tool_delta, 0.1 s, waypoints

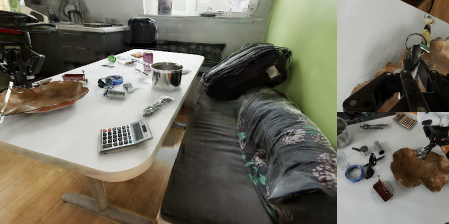R -423 192 464, 2 98 -21, -99 0 -12, 19. Camera 319, 2 50 86, 100 -4 0

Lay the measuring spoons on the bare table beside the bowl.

R499501501501500500481
